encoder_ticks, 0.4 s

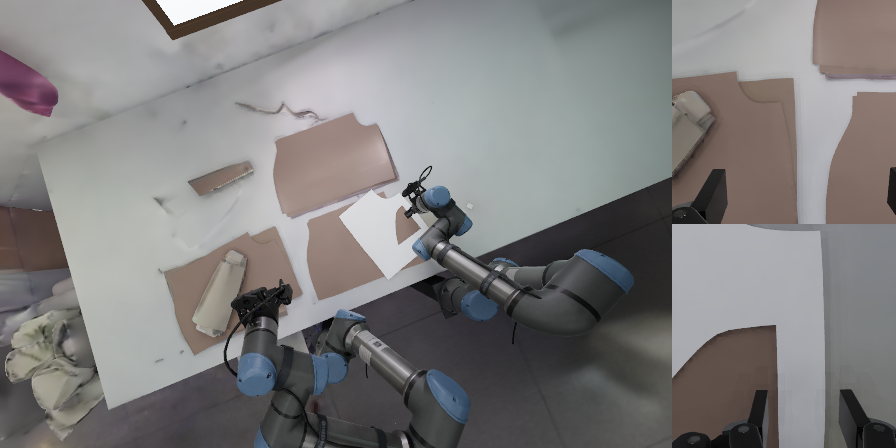R joints -68 -97 -131 -42 90 5, 434 -268 39, 0 0 -100, 28 -96 0, 42. L joints -45 -54 -111 -85 70 41, 372 358 425, 47 -1 -88, -1 -100 1, 88. Camera 409 122 1238, 8 -3 -100, -37 -93 0
1273,939,561,1572,3077,2103,42,1539,1437,790,1076,2845,2513,88

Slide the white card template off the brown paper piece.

1274,932,558,1581,3076,2104,41,1539,1437,790,1076,2845,2513,88
